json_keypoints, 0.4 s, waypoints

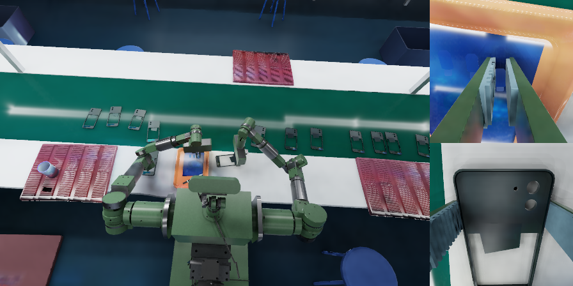R 418 -128 14, 0 0 -100, -99 -17 0, 74. L 423 103 20, -1 0 -100, 14 -99 0, 10. Camera -193 2 1247, 50 1 -87, 5 -100 2
{"right": {"points": [418.3, -127.7, 133.5, 464.7, -120.3, 13.5, 372.2, -136.2, 13.5]}, "left": {"points": [423.5, 103.8, 140.4, 425.0, 88.8, 20.5, 420.8, 118.1, 20.4]}}

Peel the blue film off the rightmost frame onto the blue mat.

{"right": {"points": [418.3, -127.8, 133.8, 456.8, -121.8, 13.7, 379.9, -135.1, 13.8]}, "left": {"points": [423.3, 104.5, 134.8, 426.0, 82.4, 14.8, 419.7, 126.6, 14.8]}}
